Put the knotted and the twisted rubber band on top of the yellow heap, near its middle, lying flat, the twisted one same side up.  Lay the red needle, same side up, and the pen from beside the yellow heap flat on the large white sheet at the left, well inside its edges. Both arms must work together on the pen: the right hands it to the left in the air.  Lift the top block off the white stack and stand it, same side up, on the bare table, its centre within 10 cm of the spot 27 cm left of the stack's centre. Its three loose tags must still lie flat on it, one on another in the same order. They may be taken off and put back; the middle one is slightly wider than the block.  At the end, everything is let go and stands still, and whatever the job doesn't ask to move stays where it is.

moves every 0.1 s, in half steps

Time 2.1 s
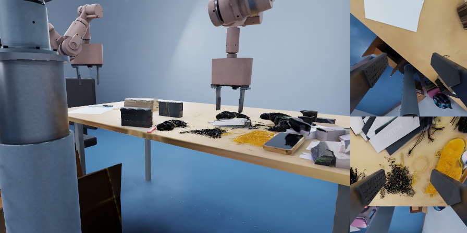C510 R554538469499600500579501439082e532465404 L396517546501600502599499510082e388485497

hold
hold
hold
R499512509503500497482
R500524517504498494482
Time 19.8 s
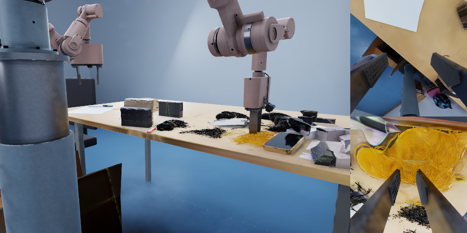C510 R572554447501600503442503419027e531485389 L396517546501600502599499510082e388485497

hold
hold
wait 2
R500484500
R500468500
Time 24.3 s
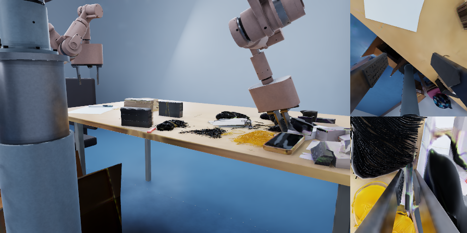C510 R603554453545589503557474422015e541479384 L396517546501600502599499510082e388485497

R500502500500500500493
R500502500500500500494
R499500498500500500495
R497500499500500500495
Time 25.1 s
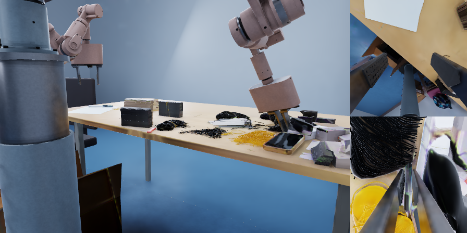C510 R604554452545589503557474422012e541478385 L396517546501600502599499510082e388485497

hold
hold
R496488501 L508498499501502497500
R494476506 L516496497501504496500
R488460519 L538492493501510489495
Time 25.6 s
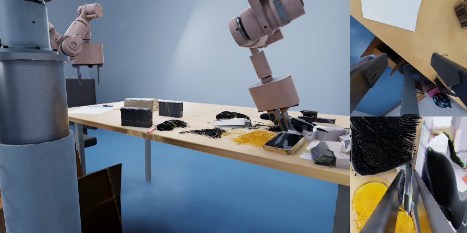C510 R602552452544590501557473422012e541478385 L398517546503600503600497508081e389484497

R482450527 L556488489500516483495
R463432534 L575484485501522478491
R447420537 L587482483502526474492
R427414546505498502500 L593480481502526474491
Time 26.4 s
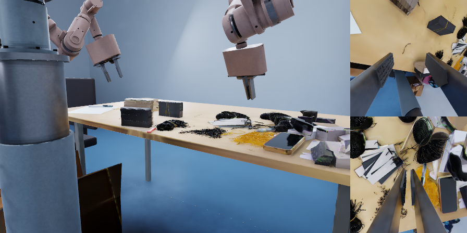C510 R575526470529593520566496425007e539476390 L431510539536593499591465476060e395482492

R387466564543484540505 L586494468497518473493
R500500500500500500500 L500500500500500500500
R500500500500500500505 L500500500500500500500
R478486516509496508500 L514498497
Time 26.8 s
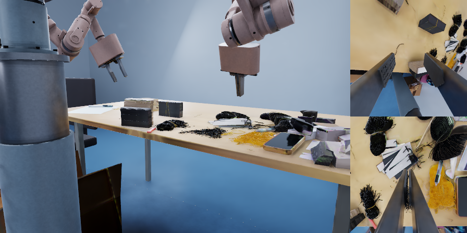C510 R564523476516593534569515429001e538479388 L439510536544590496586457471054e395483490

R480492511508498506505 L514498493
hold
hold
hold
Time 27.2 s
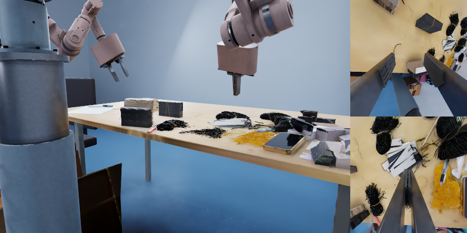C510 R562522477514592536569517430000e537480387 L440509536545589496585456471053e396483489

hold
R513506494497502499514
R523514488497504497507
R550532472494510494504
R570548457490514491500
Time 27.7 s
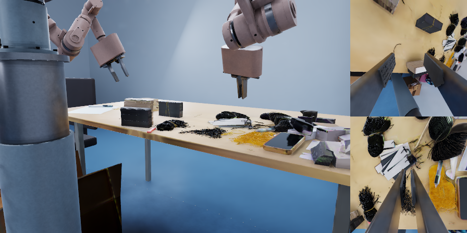C510 R569527474518593533566513426009e539481385 L440509536545589496585456471053e396483489

R583562446487516487514
R589564444487518486511
R576570451490514489509
R562576460494510494505
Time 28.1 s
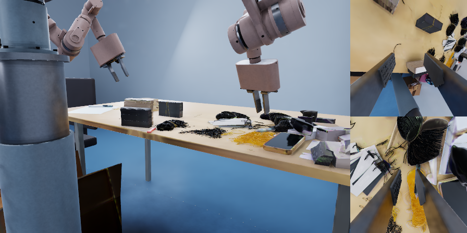C510 R586540464529593523558502418025e540483381 L440509536545589496585456471053e396483489

R537562472497506497500
R520542485
R506522494
R501506497
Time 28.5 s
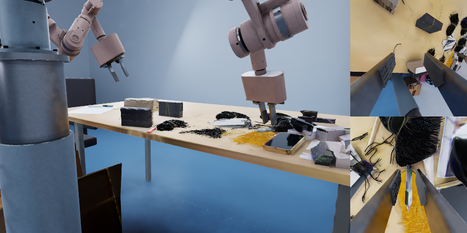C510 R590548460531593521556500417026e540485378 L440509536545589496585456471053e396483489

hold
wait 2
R501508497500502500500
R500514494500506500500
R499520496
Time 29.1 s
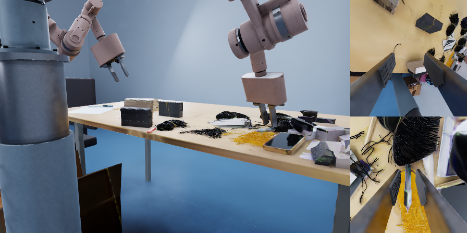C510 R590550460531593521555500416026e540486378 L440509536545589496585456471053e396483489

R501522497
R500520500
R498518501
R498512501
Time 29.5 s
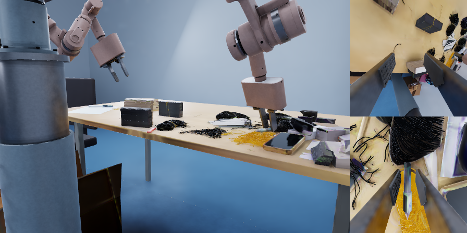C510 R590553460531593521554500416026e539487378 L440509536545589496585456471053e396483489

R500510500
R500506500
hold
hold
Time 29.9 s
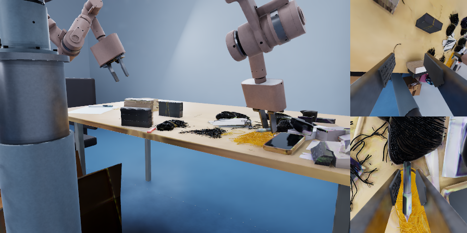C510 R590554459531593521554500416026e539487377 L440509536545589496585456471053e396483489

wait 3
R499500503500500500495
R500502500500500500495
R500500500500500500491
R500500500500500500491
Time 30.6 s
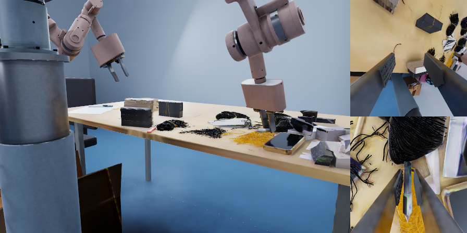C510 R590555460531593521554500416017e539487378 L440509536545589496585456471053e396483489

R500500500500500500491
R500500500500500500493
R500500500500500500494
R500500500500500500495
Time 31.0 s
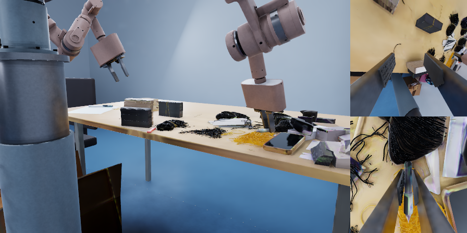C510 R590555460531593521554500416012e539487378 L440509536545589496585456471053e396483489

R500500500500500500495
R500500500500500500505
hold
hold
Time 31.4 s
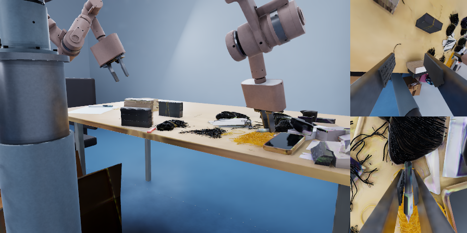C510 R590555460531593521554500416012e539487378 L440509536545589496585456471053e396483489

hold
R500486500
R499470498
R491450503 Le478512516
R483436506 Le471516521
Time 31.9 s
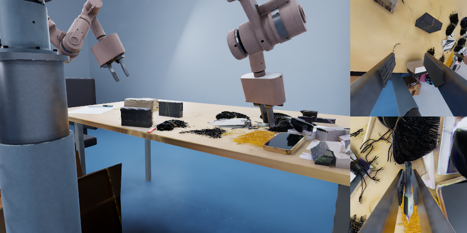C510 R589548459531593520554500416012e539486378 L440509536545589496585456471053e394483490

R460416520 L497502503
R441400531501498502500 L500502500
R418410551515486512500
R404426567527476523500 Le466516524
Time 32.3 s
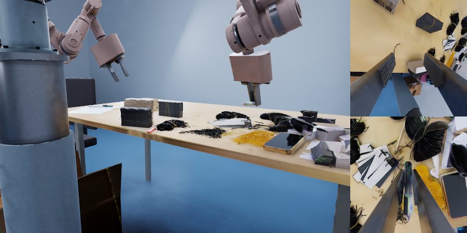C510 R578531466528593525557505418012e540482383 L440510536544589496585456470053e393484491

R398448567529474524500 L509500495499500498500e462518526
R395454570529476524500 L514504491499504496500
R392464573525478523500 L537502479496506489500
R391470576524478521500 L557502470494506483500
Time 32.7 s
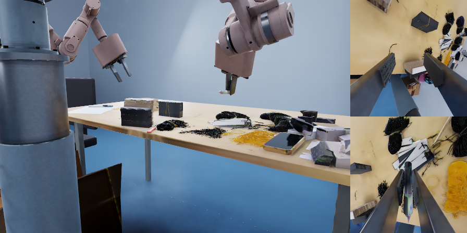C510 R554521482503588548568534435012e535485385 L445510534549587494582451469053e389487493

R388476579524484526500 L575502459493508479495e482522489
R388482579523490530500 L587502451490510476495e474526492
R388488581522490528500 L586506449490512476492
R388492581521490529500 L588506449490510476493
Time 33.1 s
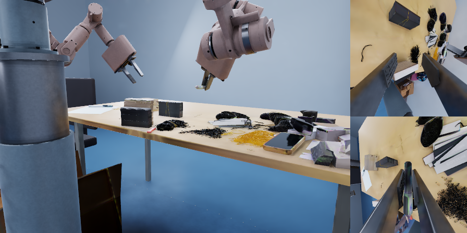C510 R531517499482577561565556448012e525487390 L463510526563577486570437466045e387491489

R386494581521492529500e431508532 L589504446489510474493e480522486
R386494581520492527500e429506533 L589502444489510474495e473524495
R389496578519492525500 L572506452491510480495
R397496576519492525500 L563504457492508482500
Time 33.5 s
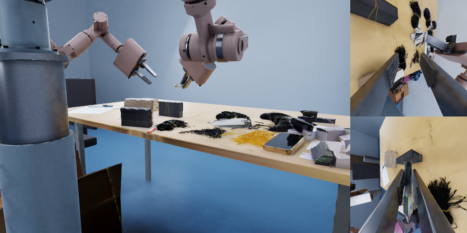C510 R509517515465562570556574462013e513488395 L480510517574564478555424465038e385494486

R425496553513494519500 L546502467491506486500e478512510
R450496534506498513500 L528502476491504492500e468512524
R476498517504498505500 L508504487
R491498505e508500497 L501502489
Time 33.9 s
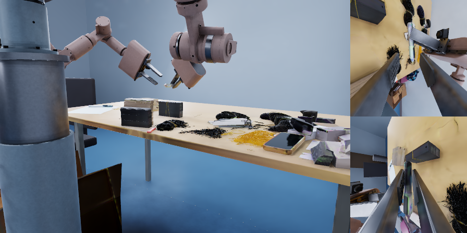C510 R500516521459556572550580467013e509487398 L485511515577559475550421465037e383495488

Re511500496 L499500490
L499500490
L499500490
L500502494
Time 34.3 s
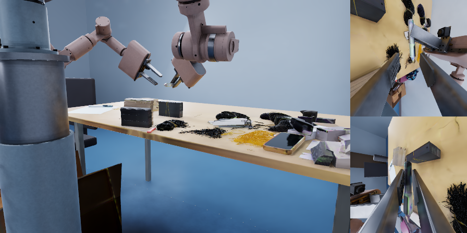C510 R500516522459556572551580467013e510486398 L485511514576559474550420466037e383495488

hold
hold
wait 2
L513504495496496501495
L529506492492494503495
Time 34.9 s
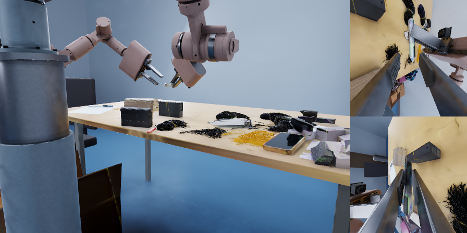C510 R501516522459556572551580467013e510486398 L487512513576559474551420469034e383495488

L538512487492494503495e498496513
L540516486494496502500e490498520
L528522490
L525520492
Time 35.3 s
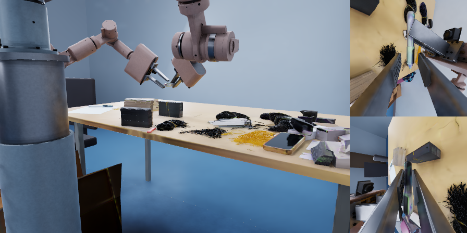C510 R501516522459556572551580467013e510486398 L493515510576559474553420474030e383494489

L513510495500500500495e490500514
L504502499502500499495e487502517
L499500503502500499491
L500500500500500500491
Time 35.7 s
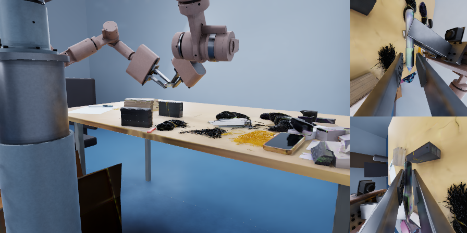C510 R501516522459556572551580467013e510486398 L495516510576559474553420473021e382494491

L500500500500500500491
L500500500500500500491
L500500500500500500492
L500500500500500500493
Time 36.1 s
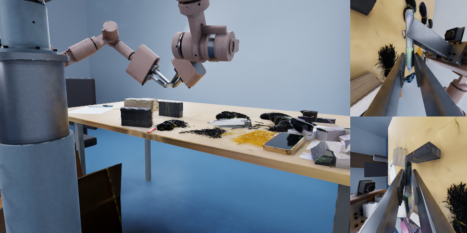C510 R501516522459556572551580467013e510486398 L495516510576559474553420473015e382494491

L500500500500500500495
L500500500500500500495
L500500500500500500505
hold
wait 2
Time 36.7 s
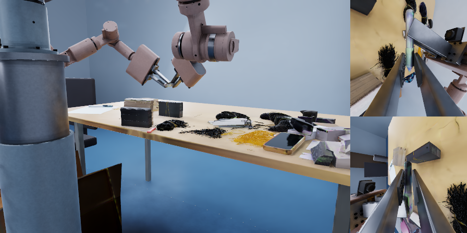C510 R501516522459556572551580467013e510486398 L495516510576559474553420473015e382494491

R500500500500500500523
R500500500500500500523
R500500500500500500510
hold
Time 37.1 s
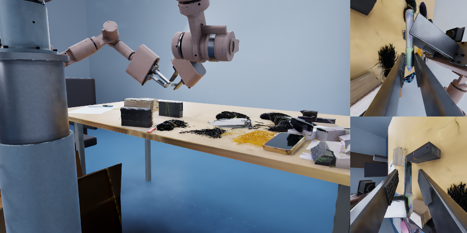C510 R501516522459556572551580467035e510487398 L495516510576559474553420473015e381494491

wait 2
R506490487
R514482474
R536470445497500497500 L486496509503502503500e477494538
R556462422492500494500 L472492518507502508500e468490553
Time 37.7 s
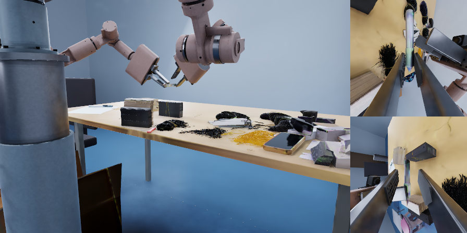C510 R505511514459558571551579466035e514488395 L493515511575561474554421472015e379494495

R582484413480496479510 L441484544516504516500
R598508409469492471510 L416474558520506521500
R607512410466492467511 L400478572520506523500
R607512412463494466508 L393486575523506524500
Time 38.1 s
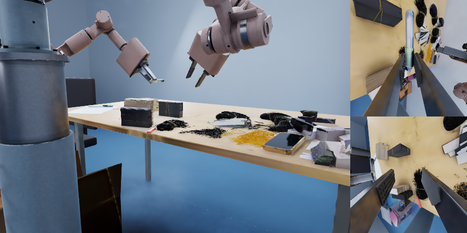C510 R524512495469578554566559454050e528482393 L476512522564574480564434460015e373489507

R607514412463494466511 L389500576519500525500
R607514412463492466508 L390510574515492526500
R604522409462492464511 L389520572513490525500
R602528410460494465508 L389526572514490523500
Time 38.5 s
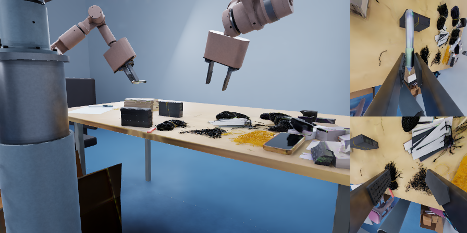C510 R544516476488595529579527446066e540472392 L453514537550586491576451456015e364485516

R595540412468496475508 L387530573512490523500e458504512
R589548414478498484505 L389532570512490523500e461504509
R583566414483500489506 L390532567512490521500
R577580416485500493505 L388532568512490523500
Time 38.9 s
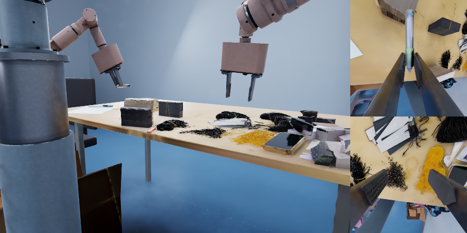C510 R560525461498599515583510445074e546471387 L433519549538592501584466458015e356485518

R568584422485500494506 L387534571513488525500
R563582425485500494500 L389536572513488525500e460502507
R543560447490500495500 L391538571513488525500e465504502
R528538465494502496500 L392540569510486524500
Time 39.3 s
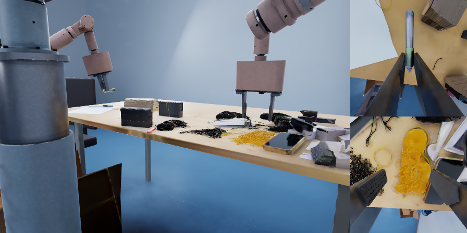C510 R573541447502600505583501444079e549476378 L408527565518597513592487464015e346485520

R513518483 L395544570506484517500
R504506494 L396546572503484509500
L398552573503480508500
L403558574501478510500e469502496
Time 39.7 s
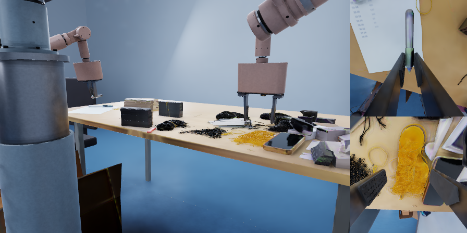C510 R574543446503600505583500444079e550476377 L388537580509598517597496476015e336485521

L411564568501478510500e484502495
L422568563501478508500
L453566535499488504500
L479562513
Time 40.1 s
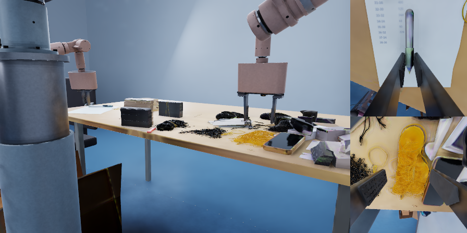C510 R574543446503600505583500444079e550476377 L375549590502598518599500487015e333485521

L494548502
L497534499
L501516497
L499504498
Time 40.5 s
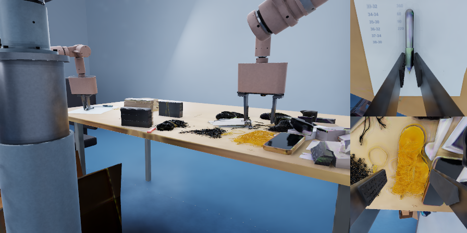C510 R574543446503600505583500444079e550476377 L375556591502598518599500487015e333487519

hold
hold
L499502498500500500515
L499502498500500500515
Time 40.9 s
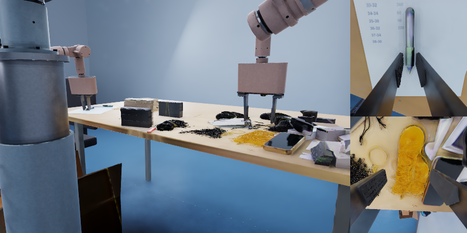C510 R574543446503600505583500444079e550476377 L374556590502598518599500487026e333487519

L500500500500500500507
hold
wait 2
L500484500
L500466500
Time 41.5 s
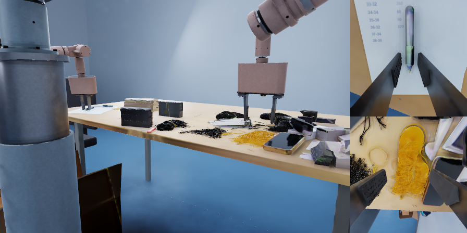C510 R574543446503600505583500444079e550476377 L374554590502598518599500487029e333487519

L505444496
L508428493502504499500
L523438480510526492500
L535454467514546485500
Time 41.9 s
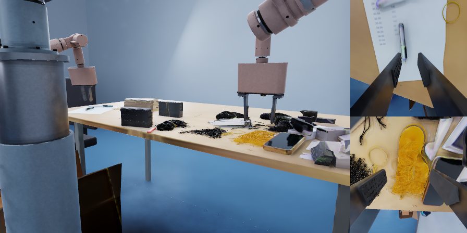C510 R574543445503600505583500444079e550476377 L378542588506598521598498479029e331486520

L544464449517560482500
L549462441521564480500
L551464434520566478500e448530452
L552464436520568478500e486542446
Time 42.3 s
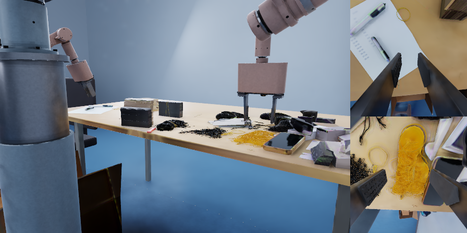C510 R574543445503600505583500444079e550476377 L389533576534591525571493430029e323492510

L554464435520566478500
L557466432517564477500
L573472411514566472500e756526414
L579472405513570470500e656500449
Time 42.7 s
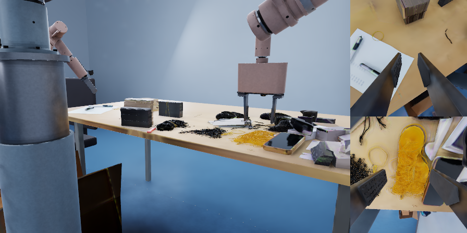C510 R574543445503600505583500444079e550476377 L398527563555582516531498405029e352502496

L571476416509554471500e573496473
L549480441505536477500
L552484425500534475506e511506477
L564484402496538470506
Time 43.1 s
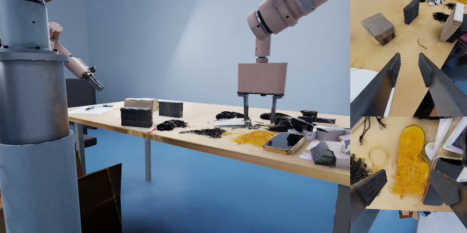C510 R574543445503600505583500444079e550476377 L411523548572569499500499400034e361503490

L567492386493540467507
L567498382495540466505
L569506381494540464507
L572510382491542463506
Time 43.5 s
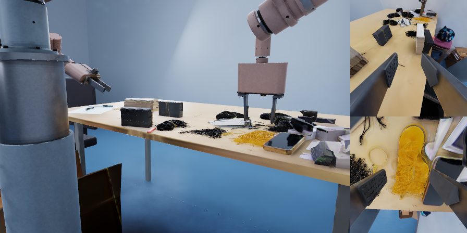C510 R574543445503600505583500444079e550476377 L425523524583548473469500405044e364505481

L580528407492526477500
L587546432496508493500
L568540458
L544528474e494508477
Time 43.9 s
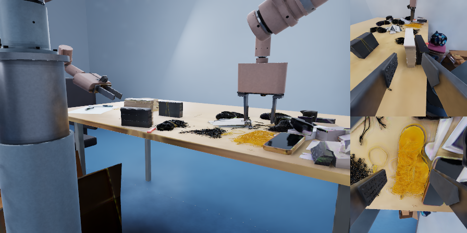C510 R574543445503600505583500444079e550476377 L440530512584542465462500408045e368507472

L520514489e485508493
L502508493
hold
hold
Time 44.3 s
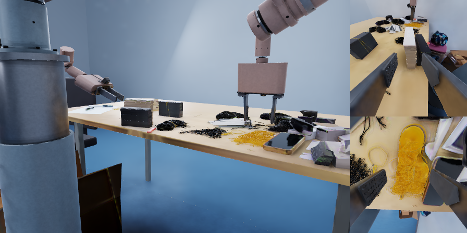C510 R574543445503600505583500444079e550476377 L441531511584542465462500408045e367508471

hold
L512506492
L522510484500502500500
L529514479
L531516481e482510491
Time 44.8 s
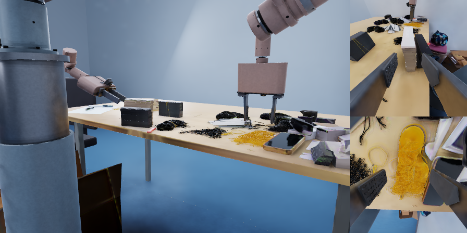C510 R574543445503600505583500444079e550476377 L444533508584542465461500408045e368507469

L528514484e473512495
L521516487
L513510494500500500495
L504502499500500500495e492502503
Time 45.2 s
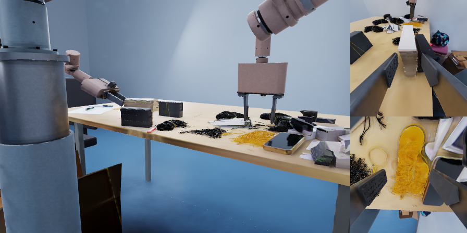C510 R574543445503600505583500444079e550476377 L449536506584542465461500408042e365509468

L500500500500500500495e491502503
L498502501500500500495
L500500500500500500495
L500500500500500500495
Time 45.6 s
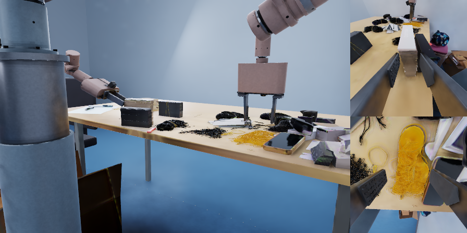C510 R574543445503600505583500444079e550476377 L449536506584542465461500408036e364509468

L500500500500500500495
L500500500500500500495
L500500500500500500495
L500500500500500500495
